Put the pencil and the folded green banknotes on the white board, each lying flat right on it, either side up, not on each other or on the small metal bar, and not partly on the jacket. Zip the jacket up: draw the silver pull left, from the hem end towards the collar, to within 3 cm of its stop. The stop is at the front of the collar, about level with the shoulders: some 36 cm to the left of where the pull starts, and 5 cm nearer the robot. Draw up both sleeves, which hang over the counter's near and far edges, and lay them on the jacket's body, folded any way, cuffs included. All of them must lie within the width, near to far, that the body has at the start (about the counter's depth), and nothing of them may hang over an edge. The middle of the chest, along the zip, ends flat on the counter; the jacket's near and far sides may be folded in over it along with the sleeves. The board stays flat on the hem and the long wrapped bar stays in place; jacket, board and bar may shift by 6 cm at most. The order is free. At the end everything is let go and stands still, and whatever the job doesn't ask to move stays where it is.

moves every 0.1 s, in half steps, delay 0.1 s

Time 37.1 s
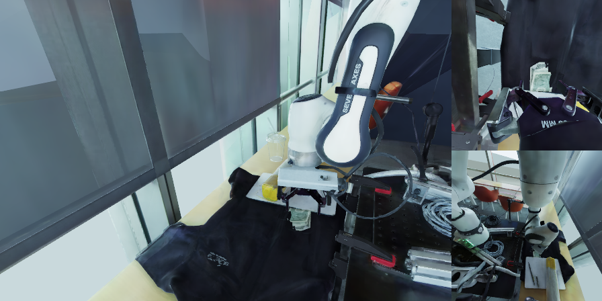C524 R547619383502600498406502533085e592456356

R486538507504504503500
R487538506504504504500
R487534506504504504500
R487528506504504503500
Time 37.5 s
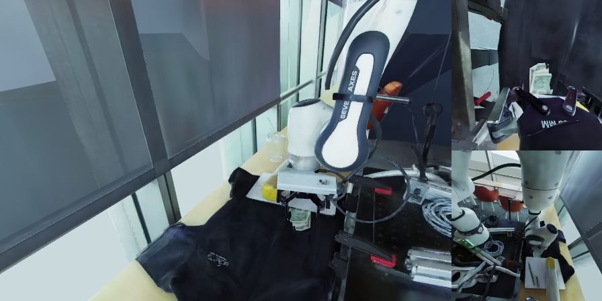C524 R547622383501600498406502533085e591458357

R490524507504504503500
R488518508504504503500
R490518507504504503500
R490518507504504503500
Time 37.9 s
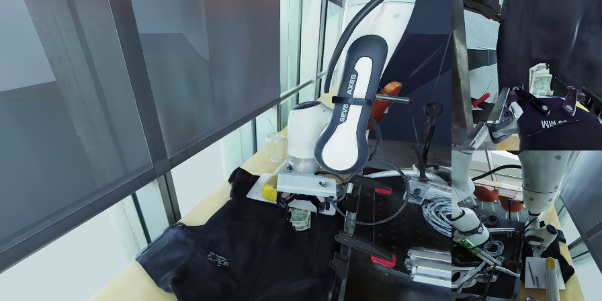C524 R546623383501600498406501533085e590459357

R492516506504504503500
R495514503
R496508502
hold
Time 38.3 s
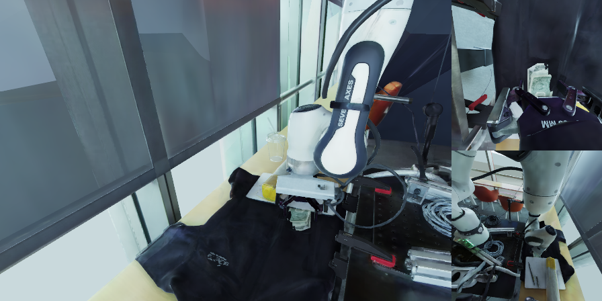C524 R546625383500600500406500534085e589461358

hold
R500494500
R503494501
R502496499
